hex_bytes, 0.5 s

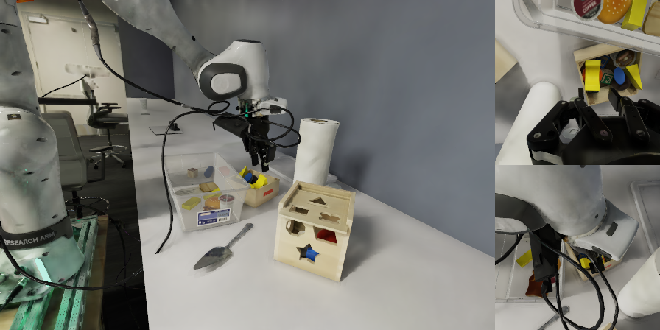R 52 246 704, 16 96 21, -58 -8 81, 46. Camera 374, 2 33 94, 100 -5 0

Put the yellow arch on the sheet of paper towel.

7F97E78C27FC7FD7F978F
